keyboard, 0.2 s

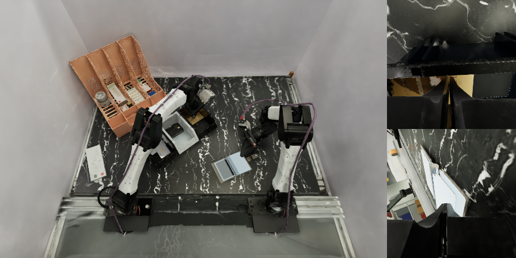R 212 935 422, -80 52 -31, 47 85 23, 0. L -12 925 637, 31 92 23, 58 0 -81, 0. Camera 962, -2 86 51, 100 2 0

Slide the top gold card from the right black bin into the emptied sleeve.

L> r4
